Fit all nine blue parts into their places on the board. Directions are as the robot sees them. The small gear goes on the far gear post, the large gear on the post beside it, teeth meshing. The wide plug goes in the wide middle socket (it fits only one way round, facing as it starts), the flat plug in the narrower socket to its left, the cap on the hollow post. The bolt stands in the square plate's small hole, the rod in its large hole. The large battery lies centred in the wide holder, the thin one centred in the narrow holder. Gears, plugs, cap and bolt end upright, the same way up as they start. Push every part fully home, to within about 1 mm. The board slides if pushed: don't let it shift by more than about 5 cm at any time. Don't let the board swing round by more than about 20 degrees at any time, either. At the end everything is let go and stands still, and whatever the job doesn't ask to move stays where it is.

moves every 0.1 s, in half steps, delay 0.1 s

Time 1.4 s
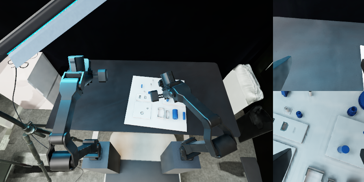C557 R538688365492590544598501517086 L439646375498562578600501501085

R559576520460514495500
R527536507482506498500
R504506501
hold
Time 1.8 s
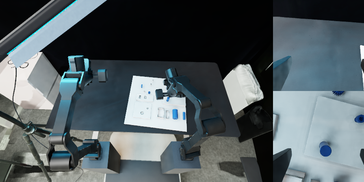C557 R547700367497597524600500510086 L439646375498562578600501501085

hold
hold
R500506500500502500460
R502512501500502500460
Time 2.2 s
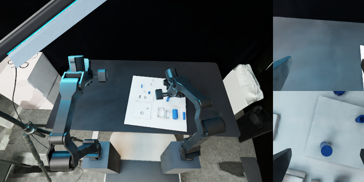C557 R547700367497597525599500510079 L439646375498562578600501501085

R502518501500500500460
R500522500499500502478
R500522500
R500522500
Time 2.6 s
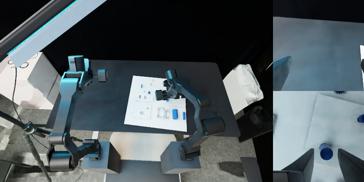C557 R547703368497597525600501509028 L439646375498562578600501501085

R500514500
R500508500
R501508498
R501506498499500497473
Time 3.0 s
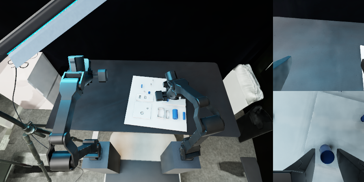C557 R547705368497597525600501509027 L439646375498562578600501501085

R501504498498500499473
R500500500500500500486
R500502500500500500488
R500502500500500500488
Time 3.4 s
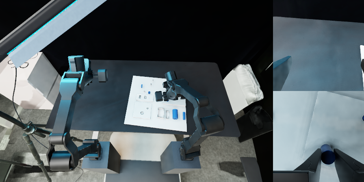C557 R547706367497597524600501509013 L439646375498562578600501501085

R500500500500500500488
R500488500
R501476498
R501470498
R500468500
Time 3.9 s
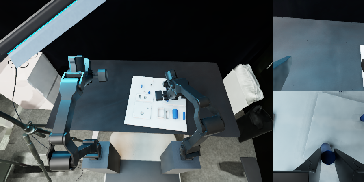C557 R547703367497597524600501509012 L439646375498562578600501501085

R500474500
R499484502
R500496500
hold
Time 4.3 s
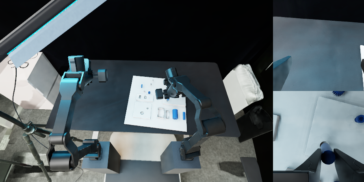C557 R547699367497597524600501509012 L439646375498562578600501501085

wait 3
R488500498500496500490
R459502490500490500490
R422504480500480500490
R393506466500474500490
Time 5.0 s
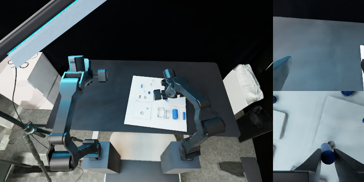C557 R542699366496597524599501514012 L439646375498562578600501501085

R377508451498470499490
R374508437498468499490
R378508430499466502490
R397506430499470502490
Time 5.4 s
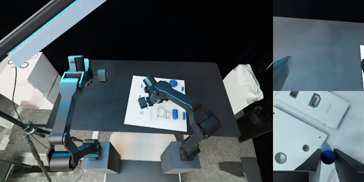C557 R518701356491597522594501535012 L439646375498562578600501501085

R424506439500478500490
R454504459500486500490
R480502483
R497502497
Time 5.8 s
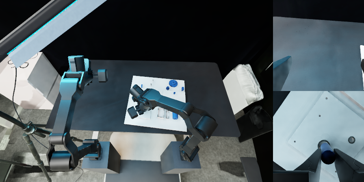C557 R504702346487597521588501548012 L439646375498562578600501501085

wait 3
R500504500
R500508500
R500510500
R500508500
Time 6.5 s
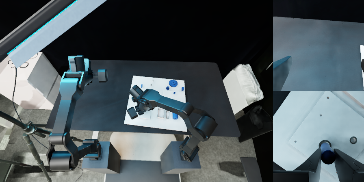C557 R504703346487597521588501548012 L439646375498562578600501501085

hold
hold
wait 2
R502504501
R500506500
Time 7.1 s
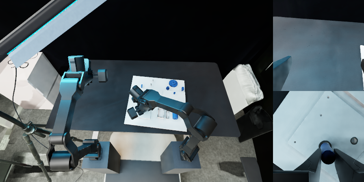C557 R504703346487597521588501548012 L439646375498562578600501501085

R500508500
R501510498
R503506499
hold
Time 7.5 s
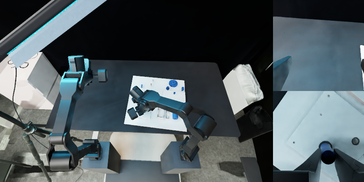C557 R504705346487597521588501548012 L439646375498562578600501501085

hold
hold
R500506500499502497490
R500512500
R498510499
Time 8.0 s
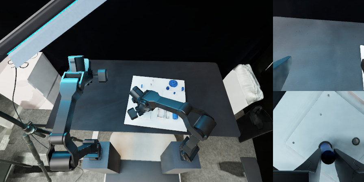C557 R504705346488597521588501548012 L439646375498562578600501501085

R500506500
R502500501501500498514
R502498501501500498513
R500498500500500500513
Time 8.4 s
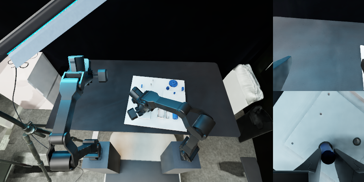C557 R504706346489597521588500548021 L439646375498562578600501501085

R497496501
R498486499
R499474502
R500470500500500500521
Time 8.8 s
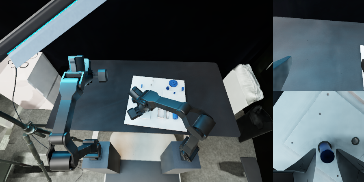C557 R504705346489597521588500548025 L439646375498562578600501501085

R500468500500500500521
R500470500500500500509
R500478500
R500490500
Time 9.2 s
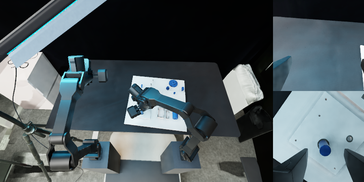C557 R504699346489597520588500548045 L439646375498562578600501501085

hold
hold
hold
R511502504500504500500
R547506516495516496500
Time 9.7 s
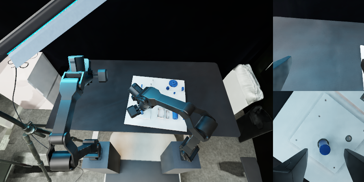C557 R505698346489597520588500547045 L439646375498562578600501501085

R595512523489530494500
R634514522485542495500
R655520510481548494500
R659520492479552495500
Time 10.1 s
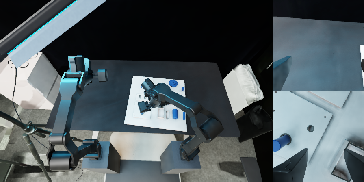C557 R525700349497599514597500526045 L439646375498562578600501501085

R645518475480550497500
R624516463481546500500
R590512463485536501500
R553506473491524501500
